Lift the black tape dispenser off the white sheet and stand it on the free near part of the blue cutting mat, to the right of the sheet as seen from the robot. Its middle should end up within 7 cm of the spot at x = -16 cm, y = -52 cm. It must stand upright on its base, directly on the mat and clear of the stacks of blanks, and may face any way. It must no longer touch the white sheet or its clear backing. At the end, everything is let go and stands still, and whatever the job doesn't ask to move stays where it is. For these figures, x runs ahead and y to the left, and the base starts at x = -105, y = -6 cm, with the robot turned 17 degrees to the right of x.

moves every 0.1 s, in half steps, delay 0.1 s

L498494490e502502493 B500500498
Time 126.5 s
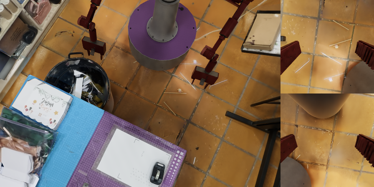C578 R412884406489595471405499532093e443779510 L605882348489594467406500533092e647773449 E500537

R497494491 L489478457499498503500e501510474
R497494491 L482456417495494504500e502520446
R498496494 L478428376493492505500e505524420
R499498496 L475402349491490505500e508526395
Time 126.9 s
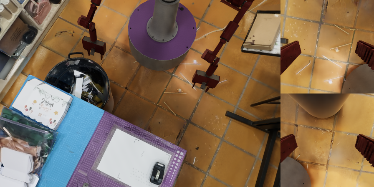C578 R412885406489595471405499532093e444779510 L605877337489594466405500530092e648775442 E500537

L472372331490490508500e509522373
L472346325490490508500e509514356
L475320326490488508500e510502341
L478296335490490508500e509488333
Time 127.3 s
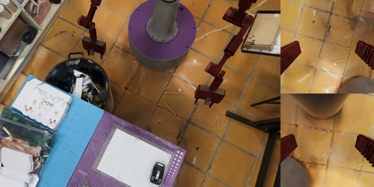C578 R412885406489595471405499532093e444779510 L601850303488591460402497521092e650778415 E500537

L486278352489490506500e510470330
L495266376491490503500e514452333
L505262402490492502500e517436343
L515264431490492502500e518424357
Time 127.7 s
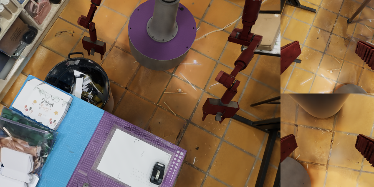C578 R412885406489595471405499532093e444779511 L600804275489588454401494512092e653771382 E500537

L527276456491490499500e520416374
L534290477490490497500e521410388
L541310496492492495500e522410409
L542334510492492495500e520416427
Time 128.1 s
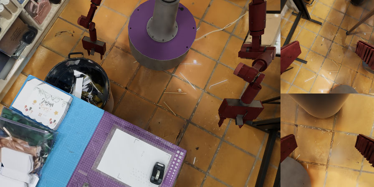C578 R412885406489595471405499532093e444779511 L607759267494585448400496504092e658755357 E500537

L540360517492492495500e518426444
L535392519494492496500e516438458
L528422518496494495500e513452472
L515454512e506472483
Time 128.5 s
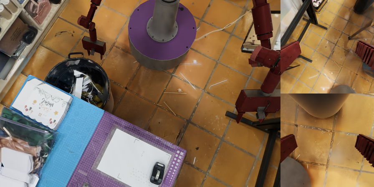C578 R412885406489595471405499532093e444779511 L616733270501583445400499497092e662740346 E500537

L502482506e500492494
L494496502
L494498502
L496500501
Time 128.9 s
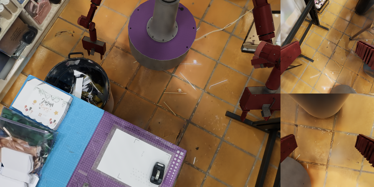C578 R412885406489595471405499532093e444779511 L618729271502583444400500497092e662737344 E500537

L494500502
L494500502
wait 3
B504500494
B508500489
B511500484
B514500481
B515500479
B516500479
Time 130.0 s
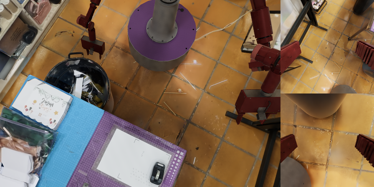C578 R409885407488595471406499535093e444779511 L612729267500583444400500499092e658737339 E500537

B516500479
B516500479
B516500479
B515500478
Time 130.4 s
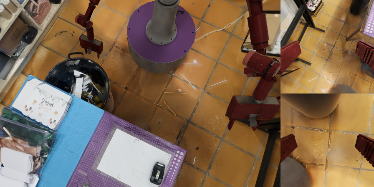C578 R406885409487595472408499538093e444779511 L602729261498583444400500503092e652737331 E500537

B515500478
B515499478
B516499479
B516499479
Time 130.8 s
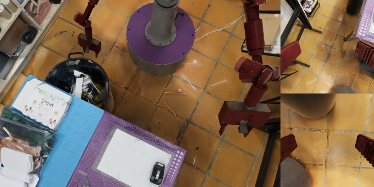C578 R402885411486595472409499542093e445779511 L592729255496583444400500507092e645737323 E500537

B516499479
B516499479
B516499478
B516499478
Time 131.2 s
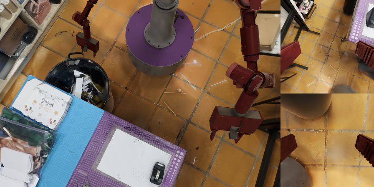C578 R398885413485595473411499545093e445779511 L582729250494583444401500511092e638737315 E500537

B516499479
B516499479
B516499479
B516499479
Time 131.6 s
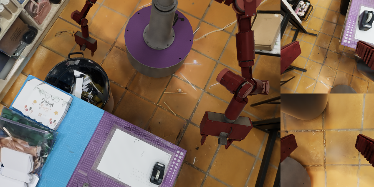C578 R395885415484595473413499549093e445779512 L573729245492583445401500515092e631737308 E500537

B516499479
B515499478
B515499478
B515499478
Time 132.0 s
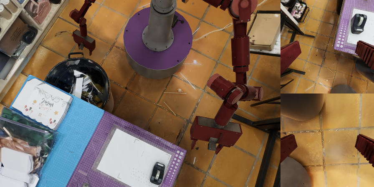C578 R391885417483595474415499552093e446779512 L562729240489583445402500519092e622737301 E500537

B516499479
B516499479
B516500479
B516500479
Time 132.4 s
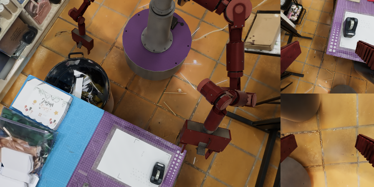C578 R388885420482595475417499556093e446779512 L551729236487583446403500523092e614737294 E500537

B516500479
B516499479
B516499479
B516499478
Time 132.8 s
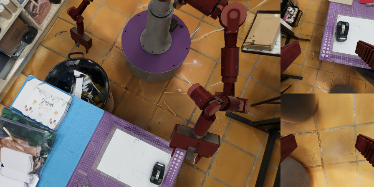C578 R385885422481595475419499559093e446779512 L540729232485583446404500527092e605737287 E500537

B516499478
B516499478
B512499484
B508499490
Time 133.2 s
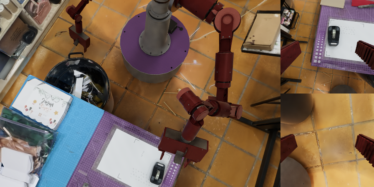C578 R381885425480595476422499562093e447779512 L529729228483583447405500531092e597737282 E500537

B504499495
hold
hold
hold
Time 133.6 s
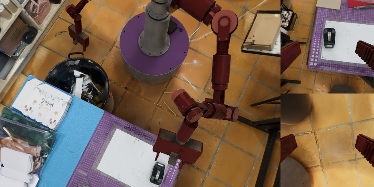C578 R380885426479595477423499563093e447779513 L525729227482583447405500532092e593737280 E500537

hold
L492514488503500500500e498502501
L475548458509500498500e491506502
L461588431516502494500e483510504
L460612421519502494500e480512504
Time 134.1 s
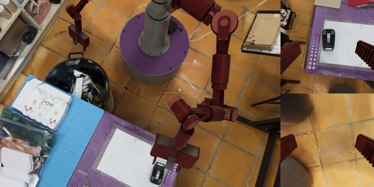C578 R380885426480595477423499563093e447779513 L522735221483585451406500533092e592738280 E500537

L471612430516500494500e481512506
L485580455509500495500e487508503
L494532484e496504501
L499506498
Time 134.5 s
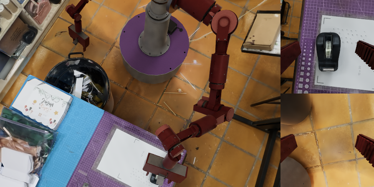C578 R380885426480595477423499563093e447779513 L517754209486590459406500533092e589740281 E500537

hold
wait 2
L499512498
L497524497
L496530495503498500500
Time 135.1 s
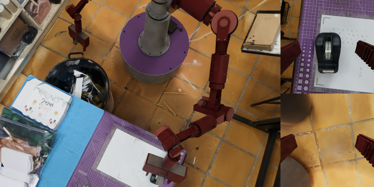C578 R380885426480595477423499563093e447779513 L517755209486590459406500533092e589740281 E500537

L496528498
L497526500
L500528500
L500530500
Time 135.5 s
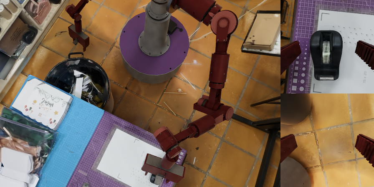C578 R380885426480595477423499563093e447779513 L516761209486590459406500533092e589742282 E500537

L500530500
L501530502
L501524502
L500512500500500500460
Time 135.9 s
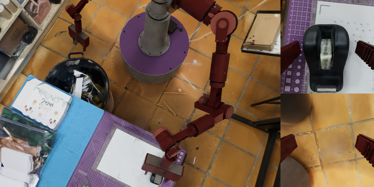C578 R380885426480595477423499563093e447779513 L516767209486590459406500533092e591744284 E500537

L500504500500500500460
L500500500500500500460
L500500500500500500460
L500500500500500500460
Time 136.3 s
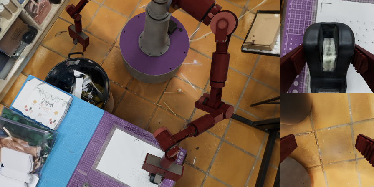C578 R380885426480595477423499563093e447779513 L516768209486590459406500533056e591745284 E500537

L500500500500500500460
L500500500500500500460
L500490500
L500478500
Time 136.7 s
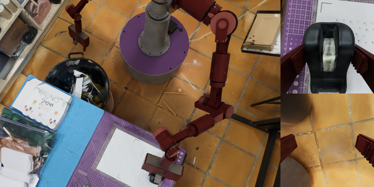C578 R380885426480595477423499563093e447779513 L516768209486590460406500533056e591745284 E500537

L500472500
L500470500
L500470500
L499470498
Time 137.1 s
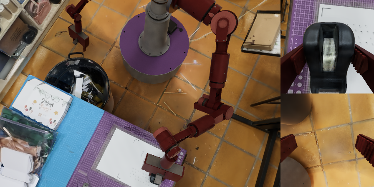C578 R380885426480595477423499563093e447779513 L516763209486591460406500533056e590743283 E500537

L499482498
L499482498
L500474500
L500468500
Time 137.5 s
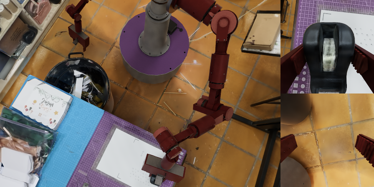C578 R380885426480595477423499563093e447779513 L516759209486591460405500533056e588741281 E500537

L499470498
L500472497
L500470497
L500482500
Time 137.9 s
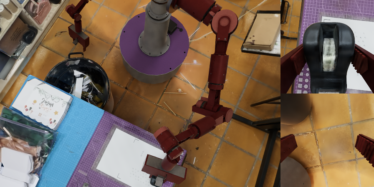C578 R380885426480595477423499563093e447779513 L516753209486591460405500533056e587739280 E500537

L500494500
hold
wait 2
L476506502501502502490e483500499
L408520516504508502490e441502498
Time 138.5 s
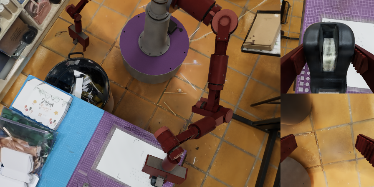C578 R380885426480595477423499563093e447779513 L516751209486591460406500533056e584738279 E500537

L324532538508516503490e382498501
L255534565507524505490e336490511
L217522597504528505490e309476526
L208506626501530502490e301458544
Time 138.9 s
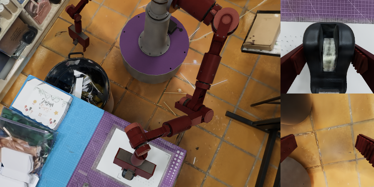C578 R380885426480595477422499563093e447779512 L477758218480592467410496544056e560736281 E500537

L229490642496530498490e312446561
L272478643490526498490e342444567
L329474621489520499490e383452564
L401482575492512499490e432470543
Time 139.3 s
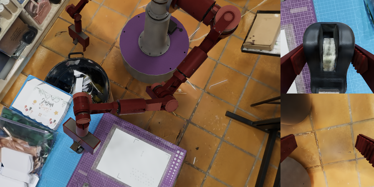C578 R380885427479595477423499564093e447779513 L424756247473591468421498562056e525727292 E500537

L465494530e475490517
L495498504
hold
hold
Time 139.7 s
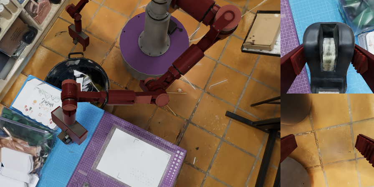C578 R380885427479595477423499564093e447779513 L415755254473590467423500564056e517723297 E500537

hold
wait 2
L500514500
L500526500
L502530499
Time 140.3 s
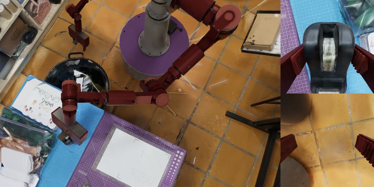C578 R380885427479595477423499564093e447779513 L415756253473590467423500564056e518724297 E500537

L503530500503502500490
L503530500
L502530499
L502530499
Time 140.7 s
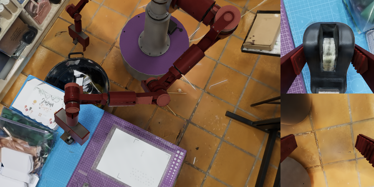C578 R380885427479595477423499564093e447779513 L416762253472591468424499564056e519727297 E500537

L502526499
L502524499
L500522500e510502494
L501516502e509500492
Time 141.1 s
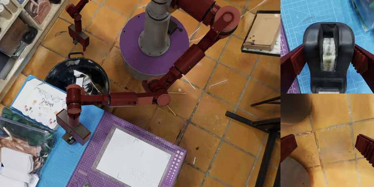C578 R380885427479595477423499564093e447779513 L416768253472591468424499565056e520729298 E500537

L502512499
L502508499500500500525
L502502499500500500525
L503502500500500500517
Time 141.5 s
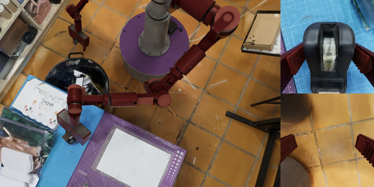C578 R380885427479595477423499564093e447779513 L415768253472590468424499565072e521729297 E500537

hold
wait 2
L503490503
L504478505
L504474505
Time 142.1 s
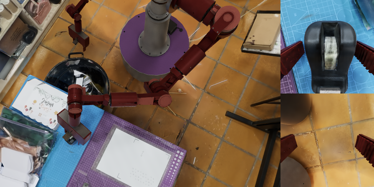C578 R380885427479595477423499564093e447779513 L416768254472590468424500565081e521729297 E500537

L505472503
L505472503
L504472505
L504474505
